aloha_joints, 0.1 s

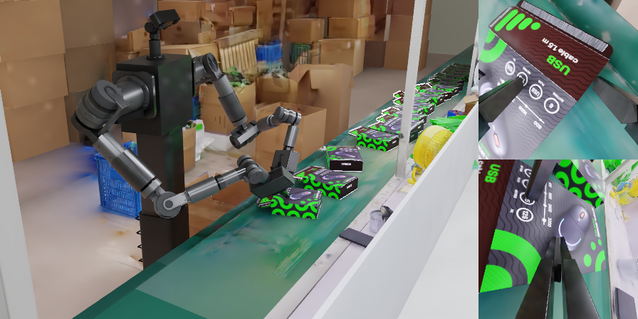R joints 136 -93 -132 -69 47 60 -67, 496 101 75, 35 68 -65, 85 6 52, 0. L joints -113 -79 128 -104 -49 98 92, 435 198 58, -10 -46 -88, -63 72 -30, 80. Camera 951 -1672 888, -33 88 -34, 94 35 0
[-1.974, -1.374, 2.226, -1.811, -0.853, 1.708, 1.607, 1.00, 2.376, -1.617, -2.297, -1.211, 0.814, 1.051, -1.162, 0.00]

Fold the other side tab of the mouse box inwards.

[-1.975, -1.374, 2.227, -1.811, -0.853, 1.708, 1.607, 1.00, 2.382, -1.607, -2.286, -1.264, 0.810, 1.104, -1.138, 0.00]
